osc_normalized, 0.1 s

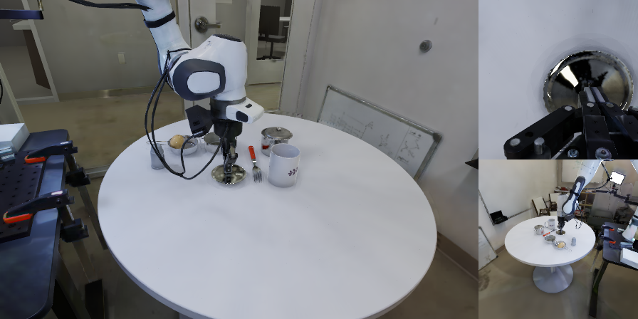R 582 -19 30, 2 0 -100, 18 98 0, 2. Camera 328 -597 455, 38 76 -53, 91 -42 4

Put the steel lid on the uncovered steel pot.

[0.028, 0.068, 0.071, 0.000, 0.000, 0.000, 1.00]
